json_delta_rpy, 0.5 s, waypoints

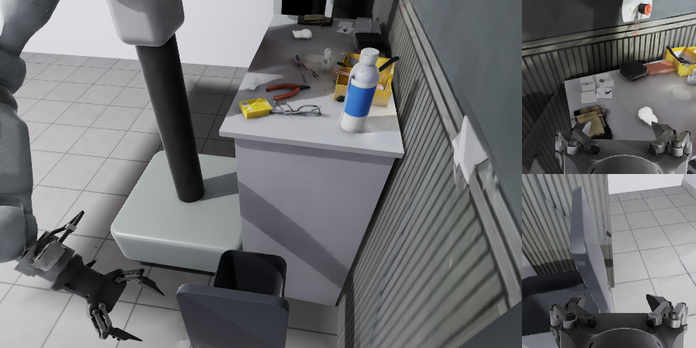R 222 -724 -170, 73 -5 -68, -11 -99 -5, 89. L 298 449 215, 77 -30 -57, -37 -93 -1, 89. Camera 479 -927 477, -11 70 -71, 99 16 0

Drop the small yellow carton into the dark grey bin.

{"right": {"position": {"x": 14.9, "y": 74.3, "z": 131.8}, "rotation": {"roll": -11.9, "pitch": -2.2, "yaw": 16.5}}}
